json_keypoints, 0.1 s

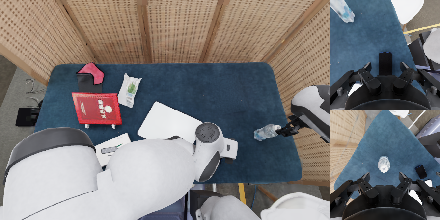R 371 -494 213, 7 6 -100, -69 73 0, 85. L 251 -236 84, -8 -34 -94, -98 22 0, 85. Camera 155 -5 857, 37 2 -93, 5 -100 0
{"right": {"points": [363.1, -501.5, 332.3, 407.2, -532.2, 212.9, 335.2, -455.9, 212.8]}, "left": {"points": [260.2, -195.1, 196.2, 200.0, -224.1, 83.6, 302.4, -247.0, 83.6]}}

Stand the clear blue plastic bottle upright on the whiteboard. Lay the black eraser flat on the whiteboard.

{"right": {"points": [363.4, -502.2, 330.1, 407.3, -533.3, 210.7, 335.4, -456.8, 210.5]}, "left": {"points": [260.8, -195.5, 194.5, 200.7, -224.7, 82.0, 302.7, -247.6, 82.0]}}
